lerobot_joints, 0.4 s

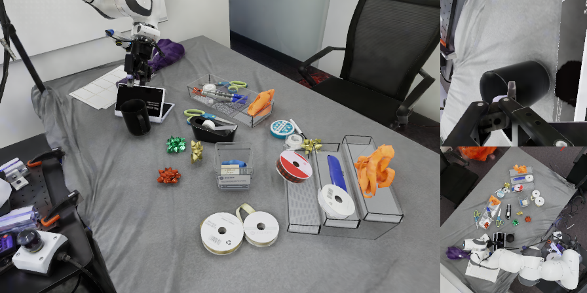R joints 30 51 -7 -76 -5 85 76, 507 191 110, -54 -43 -72, 57 45 -69, 70. Camera 274 -721 606, 39 63 -67, 82 -57 -5
{"j1.pos": 30.3, "j2.pos": 51.1, "j3.pos": -6.9, "j4.pos": -75.9, "j5.pos": -5.5, "j6.pos": 84.6, "j7.pos": 75.6, "grip.pos": 79}

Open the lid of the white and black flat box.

{"j1.pos": 29.9, "j2.pos": 54.1, "j3.pos": -6.5, "j4.pos": -71.5, "j5.pos": -4.7, "j6.pos": 86.7, "j7.pos": 75.4, "grip.pos": 41}
